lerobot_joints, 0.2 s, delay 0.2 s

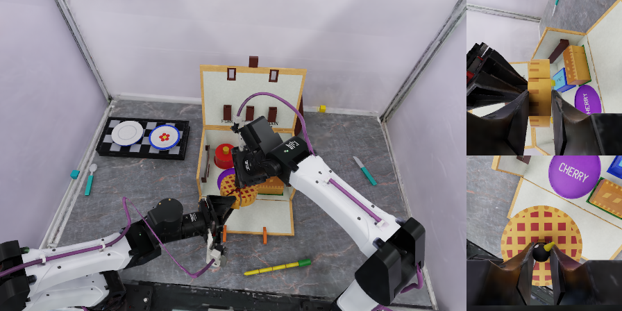R joints 41 98 92 -51 -4 19, 289 -11 208, 36 42 -83, 45 -86 -23, 20. L joints -52 64 23 29 15 78, 221 7 196, 37 -90 -20, -33 8 -94, 26. Camera -83 -12 884, 55 3 -83, 8 -100 2
{"right_j1.pos": 41.5, "right_j2.pos": 98.1, "right_j3.pos": 92.4, "right_j4.pos": -51.1, "right_j5.pos": -3.8, "right_j6.pos": 19.3, "right_grip.pos": 23, "left_j1.pos": -51.7, "left_j2.pos": 64.5, "left_j3.pos": 23.5, "left_j4.pos": 28.8, "left_j5.pos": 15.4, "left_j6.pos": 78.2, "left_grip.pos": 29}

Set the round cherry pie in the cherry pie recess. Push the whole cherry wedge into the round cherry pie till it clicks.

{"right_j1.pos": 41.4, "right_j2.pos": 98.0, "right_j3.pos": 92.4, "right_j4.pos": -51.2, "right_j5.pos": -4.3, "right_j6.pos": 19.3, "right_grip.pos": 0, "left_j1.pos": -49.4, "left_j2.pos": 68.1, "left_j3.pos": 25.1, "left_j4.pos": 29.8, "left_j5.pos": 17.6, "left_j6.pos": 78.5, "left_grip.pos": 0}
